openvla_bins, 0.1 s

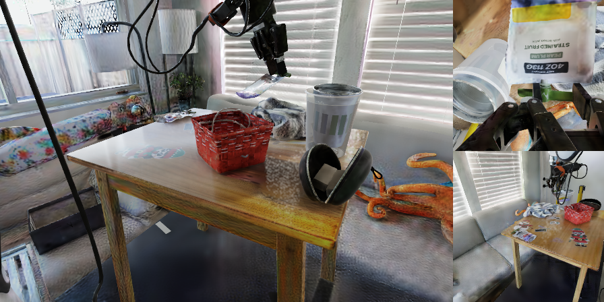R 121 -196 642, 36 88 32, -30 -21 93, 39. Camera 248, -2 -92 -39

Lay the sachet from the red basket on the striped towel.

135 128 137 125 131 137 0
